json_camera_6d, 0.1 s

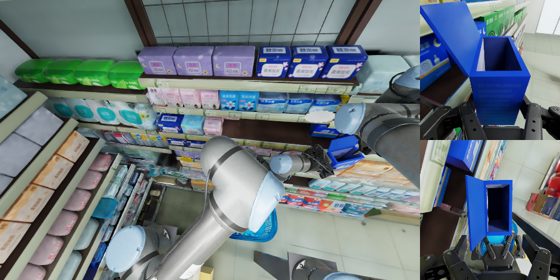R 552 17 623, 15 54 83, 17 81 -56, 83. L 555 105 726, 93 3 37, 19 81 -56, 63. Camera 765, -10 -55 -83
{"right": {"position": [0.552, 0.017, 0.623], "rotation": [0.973, -0.227, -0.029, 0.173, 0.812, -0.557], "gripper": 0.083}, "left": {"position": [0.555, 0.105, 0.726], "rotation": [0.313, -0.589, -0.745, 0.192, 0.808, -0.558], "gripper": 0.063}}

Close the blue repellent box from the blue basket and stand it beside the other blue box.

{"right": {"position": [0.551, 0.010, 0.631], "rotation": [0.974, -0.227, -0.029, 0.173, 0.812, -0.557], "gripper": 0.087}, "left": {"position": [0.555, 0.105, 0.726], "rotation": [0.313, -0.589, -0.745, 0.191, 0.807, -0.558], "gripper": 0.023}}
